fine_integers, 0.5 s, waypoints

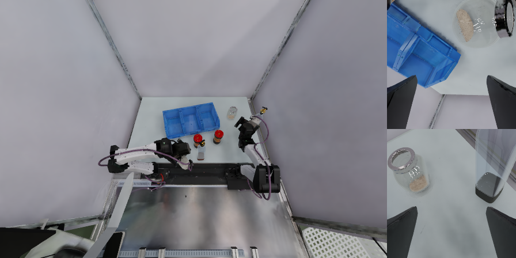R 333 -368 169, 86 -43 -25, -48 -86 -16, 88. L 116 135 208, 35 -16 -92, -67 65 -36, 87. Camera -196 20 977, 52 1 -86, 1 -100 0
33310,-36819,16870,22353,-7330,17968,8760,11592,13480,20762,-11454,26106,-4182,8675

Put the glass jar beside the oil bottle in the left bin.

33315,-36823,16886,22348,-7333,17973,8760,9659,14562,17432,-5517,26970,-1072,8731
